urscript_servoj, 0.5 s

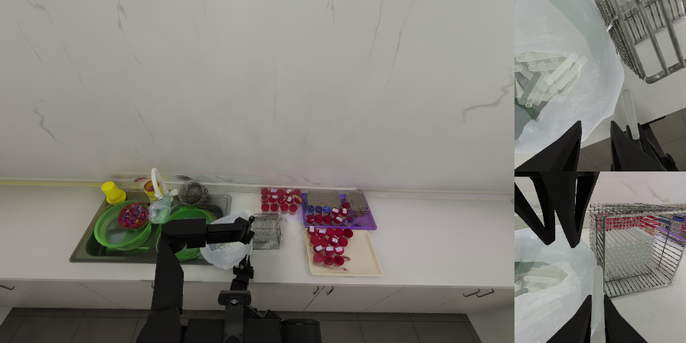R joints -5 0 58 -95 17 -69 31, 385 -30 101, 97 -22 -14, -22 -98 0, 10. L joints 82 -12 -99 90 97 50 -72, 448 -6 146, 0 -2 -100, -47 -88 2, 26. Camera -71 -41 1234, 69 -2 -73, 0 -100 3
servoj([-0.0952, 0.0015, 1.0128, -1.6582, 0.2950, -1.2090, 0.5408]) # right
rq_move(228) # right
servoj([1.4366, -0.2116, -1.7293, 1.5692, 1.6873, 0.8663, -1.2557]) # left
rq_move(189) # left

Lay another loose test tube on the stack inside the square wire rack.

servoj([-0.0573, 0.4297, 0.9376, -1.9454, -0.2233, -0.9652, 0.1581]) # right
rq_move(239) # right
servoj([1.4631, -0.3786, -1.9038, 1.3599, 1.5387, -0.0295, -1.1987]) # left
rq_move(185) # left
